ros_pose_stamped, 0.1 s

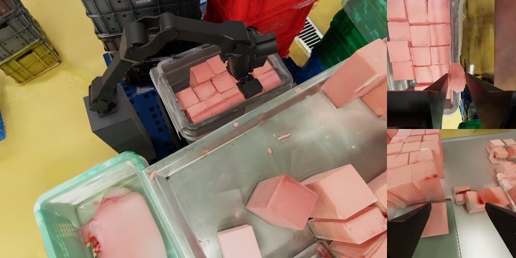R 357 -443 270, 77 0 -64, -1 -100 -2, 86. L 469 339 0, 21 -5 -98, 5 -100 6, 25. Camera 162 -15 759, 11 31 -94, 93 -36 -1
right_pose: {position: {x: 0.3572, y: -0.4432, z: 0.2703}, orientation: {x: -0.907, y: 0.010, z: -0.422, w: 0.005}}
right_gripper: {position: 0.0860}
left_pose: {position: {x: 0.4693, y: 0.3394, z: -0.0003}, orientation: {x: 0.994, y: 0.030, z: 0.104, w: 0.027}}
left_gripper: {position: 0.0254}

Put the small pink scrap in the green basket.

right_pose: {position: {x: 0.3574, y: -0.4430, z: 0.2701}, orientation: {x: -0.906, y: 0.010, z: -0.423, w: 0.005}}
left_pose: {position: {x: 0.4134, y: 0.3168, z: 0.0459}, orientation: {x: 0.996, y: 0.024, z: 0.083, w: 0.032}}
left_gripper: {position: 0.0000}
